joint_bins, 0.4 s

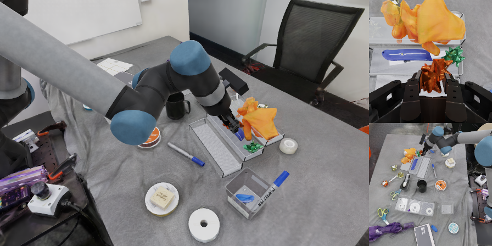R joints -228 -56 93 -150 -74 -34, 643 -410 152, 45 -9 -89, -19 -98 0, 31. Camera 273 -730 604, 40 62 -68, 81 -58 -6

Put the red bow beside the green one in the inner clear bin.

126 132 120 138 124 134 0
